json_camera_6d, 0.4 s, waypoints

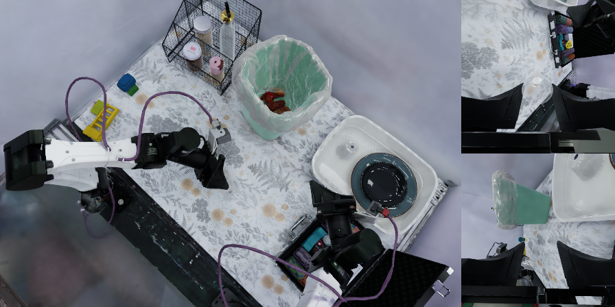R 248 104 795, 1 -84 54, 38 50 77, 75. L -22 73 831, 83 30 47, 29 48 -83, 59. Camera 963, 0 -24 -97
{"right": {"position": [0.248, 0.104, 0.795], "rotation": [0.923, -0.198, -0.330, 0.384, 0.504, 0.774], "gripper": 0.075}, "left": {"position": [-0.022, 0.073, 0.831], "rotation": [0.470, -0.825, -0.315, 0.293, 0.482, -0.826], "gripper": 0.059}}

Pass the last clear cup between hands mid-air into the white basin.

{"right": {"position": [0.197, 0.128, 0.756], "rotation": [0.994, -0.095, -0.059, 0.085, 0.295, 0.952], "gripper": 0.083}, "left": {"position": [0.031, 0.062, 0.791], "rotation": [0.278, -0.958, -0.062, 0.167, 0.111, -0.980], "gripper": 0.048}}
